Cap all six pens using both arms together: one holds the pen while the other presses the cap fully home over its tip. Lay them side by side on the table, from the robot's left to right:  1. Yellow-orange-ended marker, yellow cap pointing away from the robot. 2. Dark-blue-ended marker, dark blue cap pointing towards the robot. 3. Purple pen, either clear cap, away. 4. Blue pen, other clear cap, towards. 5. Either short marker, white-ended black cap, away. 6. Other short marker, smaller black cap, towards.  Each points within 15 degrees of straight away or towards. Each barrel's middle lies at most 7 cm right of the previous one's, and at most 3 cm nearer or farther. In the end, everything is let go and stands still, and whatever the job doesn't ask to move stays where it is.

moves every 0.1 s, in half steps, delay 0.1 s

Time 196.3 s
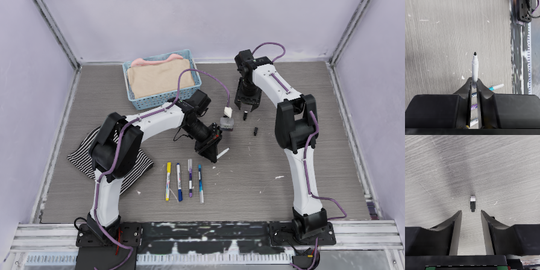C560 R539728409507596526597499477039 L508720349571561464496452412008

R497498500 L490480432435482529493
L490476435435484529493
L492474438435484529493
L491474440435484529493
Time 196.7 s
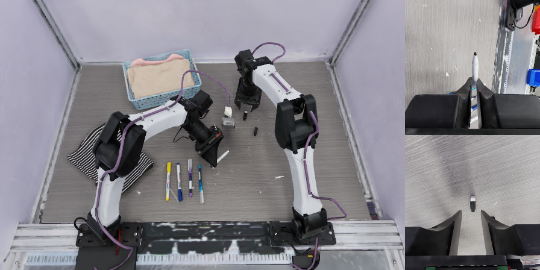C560 R539728409507596526597499477039 L508717344568559456511434426008

L492480447447488524493
L491478450451488523493
L494478455456490519493
L495476457456490519493
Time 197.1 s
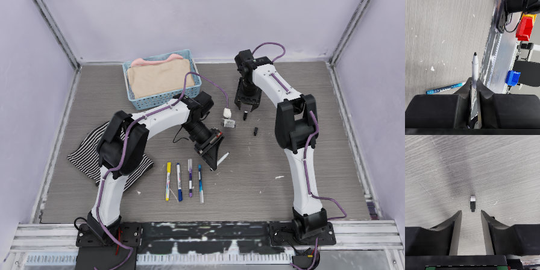C560 R539728409507596526597499477039 L508715340565557450523423441008

L497482463465494514493
L497484463463494515493
L497482463463494515493
L497482466466494513493
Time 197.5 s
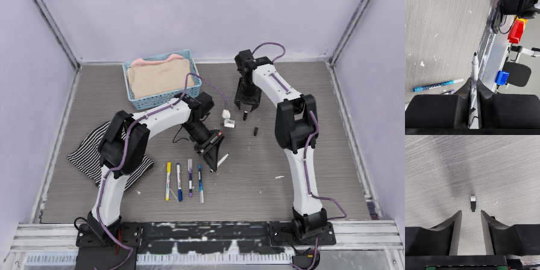C560 R539728409507596525597500477039 L508713338564556447530418451008

L496484467469494513493
L495484470471496512493
L497486471474498509493
L497488474478500505493
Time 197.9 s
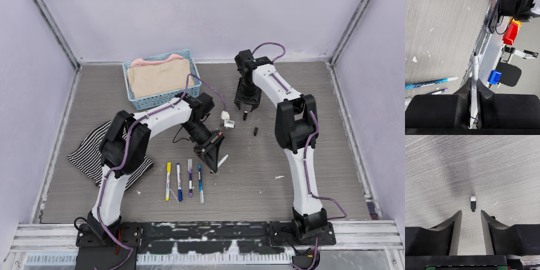C560 R539728409506597525597500477039 L508711337564554445535416458008

L498492476480500504493
L498494476483500504493
L498494476483500504493
L496496477484502503493
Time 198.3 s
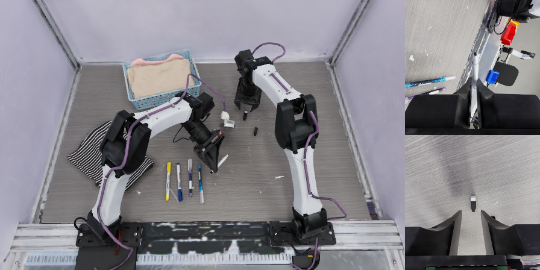C560 R539728409506597525597500477039 L508711337563554444537416460008

L496496480486502502493
L496498485488502502493
L496498493
hold
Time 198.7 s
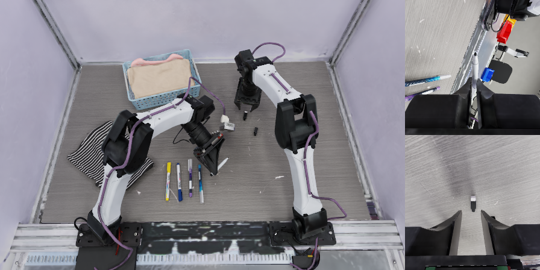C560 R539728409506597525597500477039 L507710334562551441538414467008

hold
hold
hold
hold
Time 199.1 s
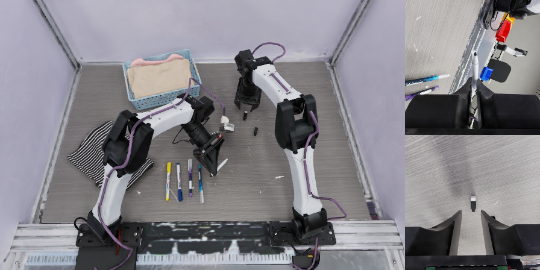C560 R539728409506596525597500477039 L507710334562550440538413467008

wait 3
R503510497
R505522496
R505536496
R505546496
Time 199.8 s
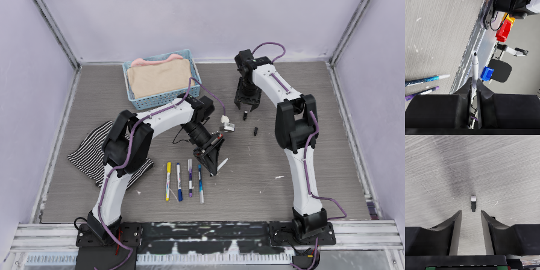C560 R539729409506596526597500477039 L507710334562550440537413467008

R503544497
R501538502
R501536502
R502538499
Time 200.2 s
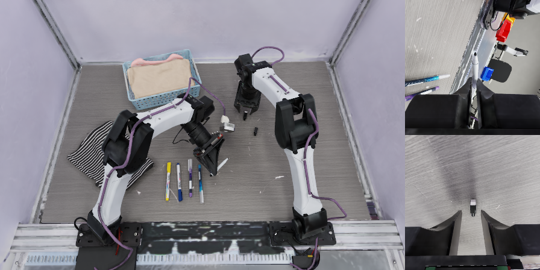C560 R539733409506596526597500477039 L507710334562550440537413467008

R503534497
R505536496
R503536497
R503538495
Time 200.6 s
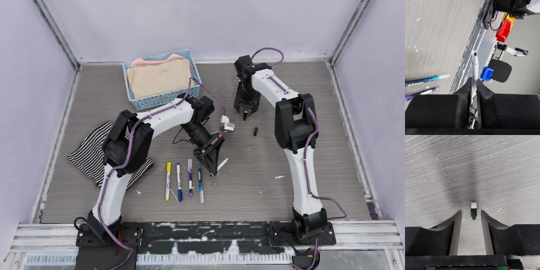C560 R539735409506596527597500477039 L507710334562550440537413466008

R505536493
R504530492
R505526493
R505524493
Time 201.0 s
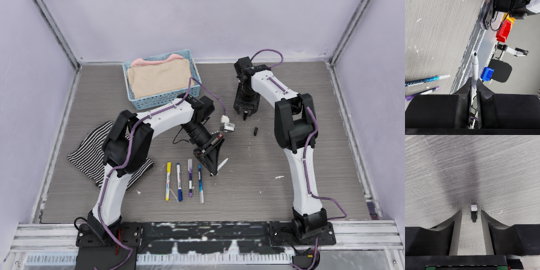C560 R539736409506596527597500477039 L507710334562550440537413466008

R505524493
R505524490
R504520492
R503514495
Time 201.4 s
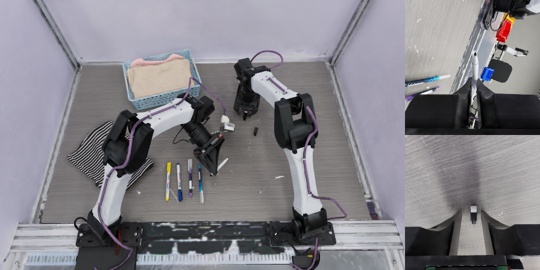C560 R539738409506596526597500477039 L507710334562550440537413466008

R502512496
R502512496
R502512496
R502512496
R502512496
R502512496
R502512496
R502512496
R503512495
R502512496499500498461
R502512496499500498461
R500512497500500500474
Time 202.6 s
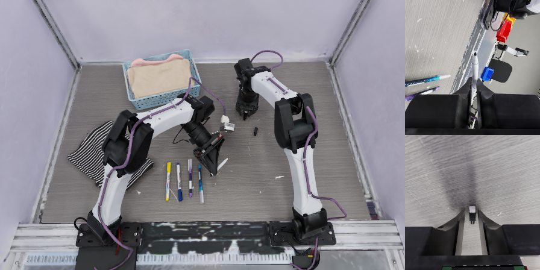C560 R540738409507596527597499477019 L507710334562550440537414466008

R498512494497500500489
R498512494497500500489
R498512494497500500489
R498512494
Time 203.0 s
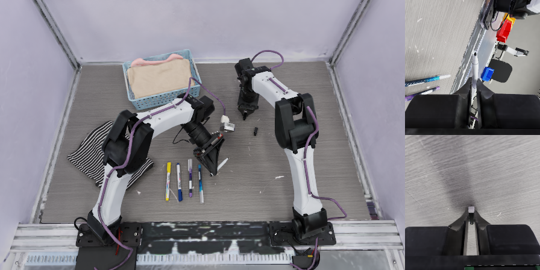C560 R540738409507596527597500477012 L507710334562550440537414466008

R499512496
R500512494
R500512494
R499500496
R498488494
R498460494
R499432496
R497392484502510506490
R493356477510518512490
R491344452517530520490
R492356460520526517490
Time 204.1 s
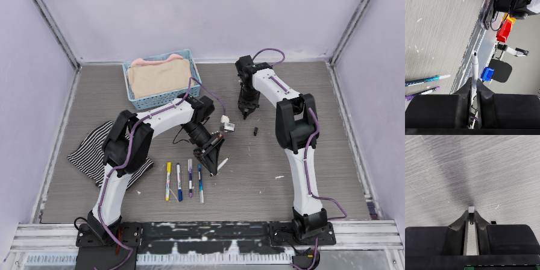C560 R540732407506597525597500474012 L507710334562550440537414466008

R489356449524532522490
R485380448525536523490
R482404426523540528490
R478414440523534525490
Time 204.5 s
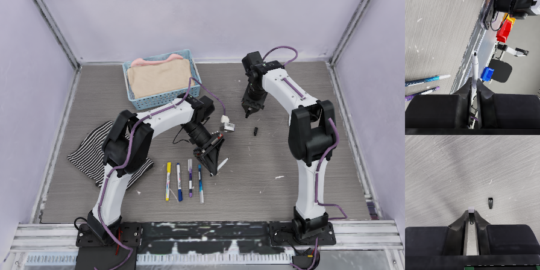C560 R541718397503595530591509460012 L507710334562550440537414466008

R472416448529532528490
R470424449532532528490
R473438447528530526490
R474444441527530529490
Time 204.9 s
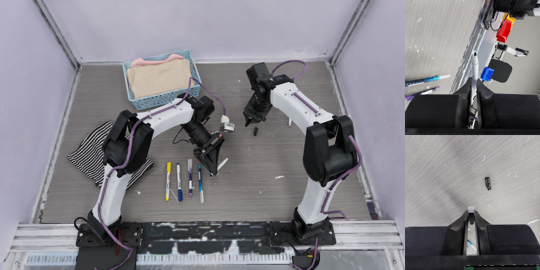C560 R539714384500594535583520448012 L507710334562550440537414466008

R470446446530530530490
R474458438529532531490
R470462436526530531490
R469466442527528529490
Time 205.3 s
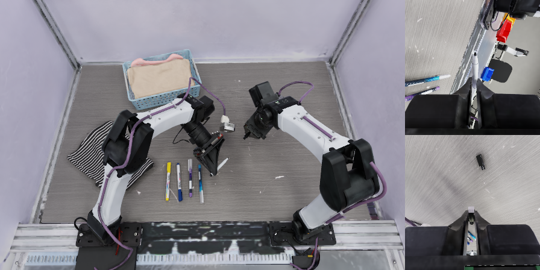C560 R537714371495591541573531440012 L507710334562550440537414466008

R470470449525526526490
R471472459522524520490
R472468474520520517490
R474466485519518513490
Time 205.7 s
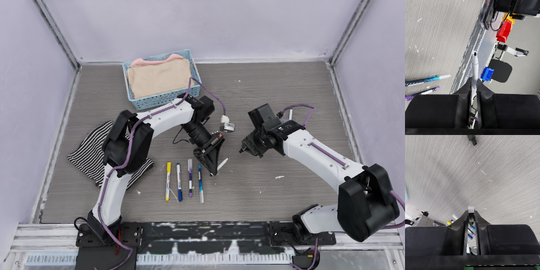C560 R533715359490588546564541435012 L507710334562550440537414466008

R482468494516514510490
R485466497515512506490
R484466500514510504490
R484466500514508504490
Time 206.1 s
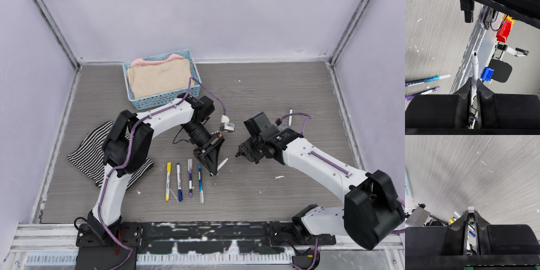C560 R530715355489587548560544434012 L507710334562550440537414466008

R488466502514506504490
R492466499513506502490
R490466501513506502490
R487468498513504502490
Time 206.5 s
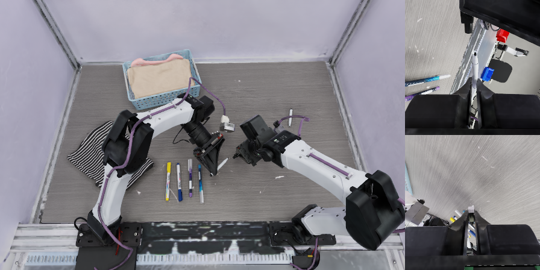C560 R528715354489586549560545434012 L507710334562550440537414466008

R492468499510504502490
R497468503510506502490
R500468506510506502490
R502468506510504502490
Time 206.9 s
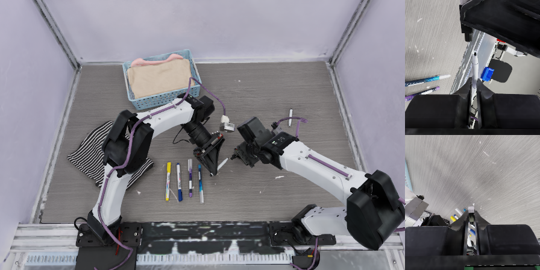C560 R527715353489586550559546434012 L507710334562550440537414466008

R501468504511504501490
R501470504510502499490
R501472504508502501490
R501482504
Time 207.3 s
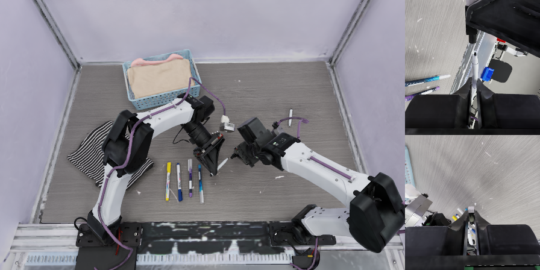C560 R527713353489584552558548435012 L507710334562550440537414466008

R501488504
R500490506
R497490505
R495490507
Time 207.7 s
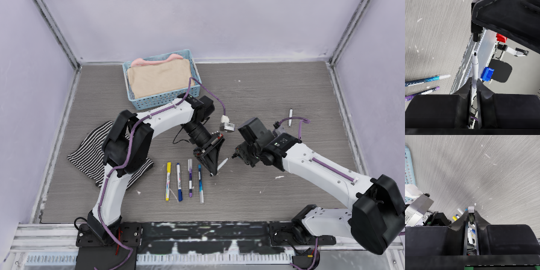C560 R528712353490584553558548435012 L507710334562550440537414466008

R495494504
hold
hold
hold
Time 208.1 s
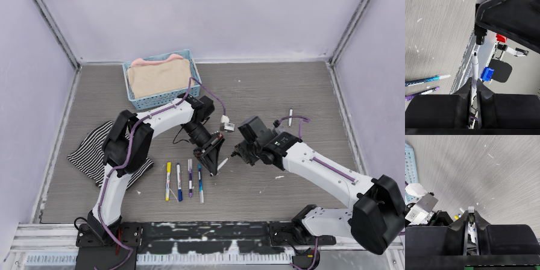C560 R527711354489584554558549435012 L507710334562550440537414466008

hold
R497502497 L502498499
R496502495 L503498497
R492502494500496500490 L502496496502500499493
R491502492 L503496495
R492502494 L503496495
R496502495 L503496495
L502496493
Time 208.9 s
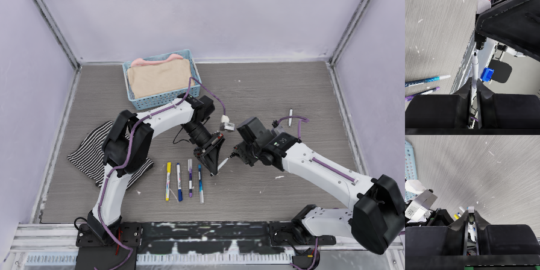C560 R526711353488584554559550436012 L508710334563550440537414466008

L502494493
L501494492
L499494493
L497496497
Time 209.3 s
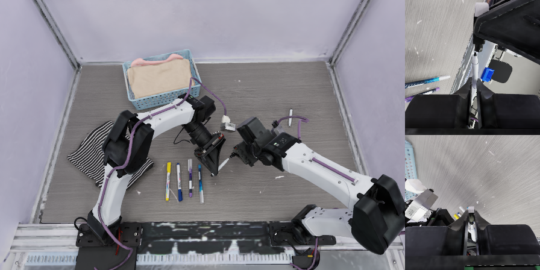C560 R526711353488584554559550436012 L508710334562550440537414466008

L497498497
hold
L496502498
hold
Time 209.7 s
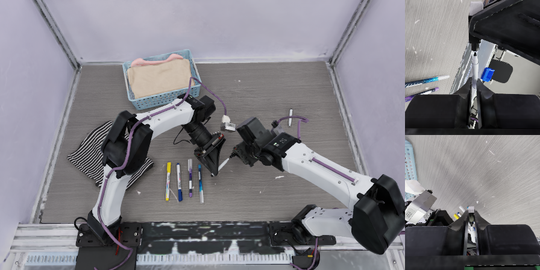C560 R526711353488584554559550436012 L508710333563550440537414465008

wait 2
R496502495500498500490
R491502492500496500490
R491502492
R489502491500494500490
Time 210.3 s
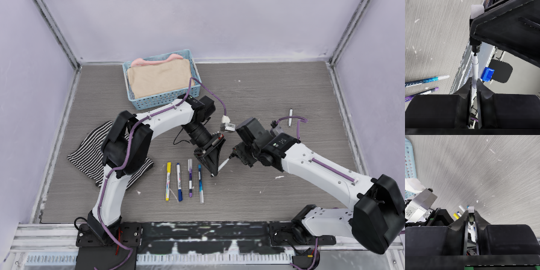C560 R525711352487583554560550437012 L508710333563550440537414465008

R489502491
R489502491500494500490
R491502492
R495502494
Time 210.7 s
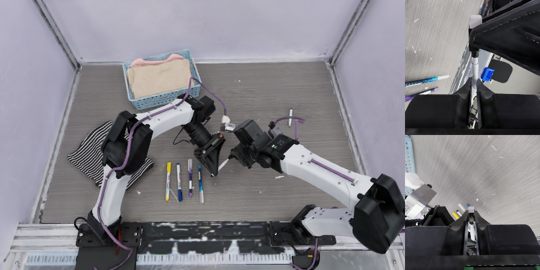C560 R524711351487583554561550438012 L508709333563550440537414466008

R497502497
R497504497
R497502497
R497502497
R497502497
R497502497
R497502497
R497502497
R497502497
hold
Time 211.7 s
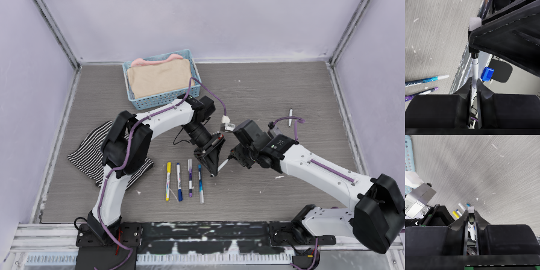C560 R523711351486583554561550439012 L508709333562550440537414466008

hold
hold
hold
hold
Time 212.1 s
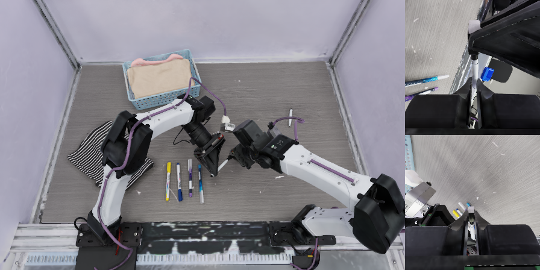C560 R523711351485583553561550439012 L508709333562550440537414466008

R499502496
R495502494499498498490
R492502491499496498490
R492502491
R491502489497496500490 L504502505502500499493
R490502488496494501490 L505502506505500496493
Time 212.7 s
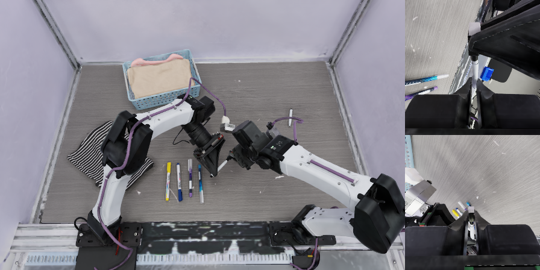C560 R522711350485583554562550440012 L507709333562550440537414466008

R488502486494494502490 L508502509505500496493
R487502485494494502490 L509502511506500495493
R486502483494494502490 L510502512508500494493
R485502482493492504490 L512502514508500494493
R483502480493492504490 L513500515509500492493
R482504479491492505490 L514500517511500491493
